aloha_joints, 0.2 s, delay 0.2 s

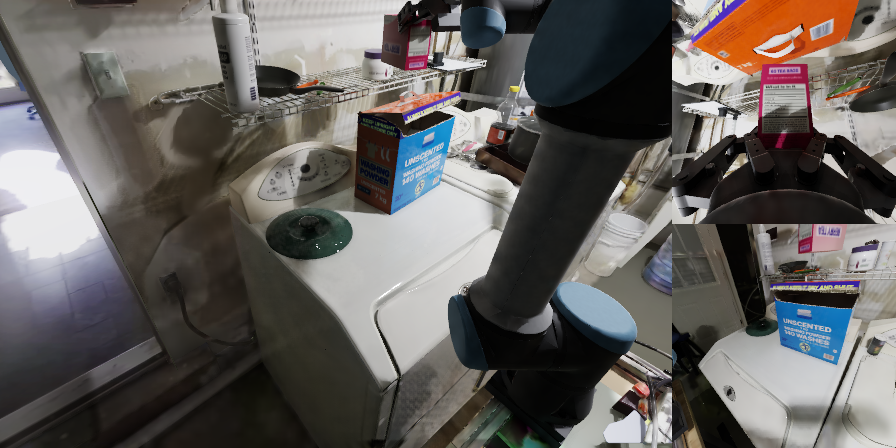R joints -218 -91 90 -146 -73 169, 631 -230 486, 81 -26 -53, 31 95 1, 60. Camera -19 522 557, 64 -50 -58, -61 -79 1
[-3.803, -1.587, 1.573, -2.546, -1.276, 2.958, 0.70]

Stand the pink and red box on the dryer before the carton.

[-4.094, -1.895, 1.822, -2.417, -1.020, 2.768, 0.24]
